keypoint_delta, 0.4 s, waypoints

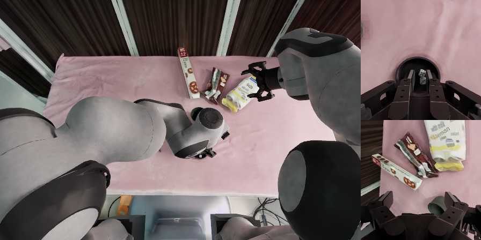R 246 655 441, -55 77 34, 33 57 -76, 85. L 71 820 225, 0 100 1, 60 1 -80, 20. Camera 857, -3 91 40, 100 3 0

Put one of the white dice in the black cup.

R500500500499497503501502497 L505511502498499502504500494
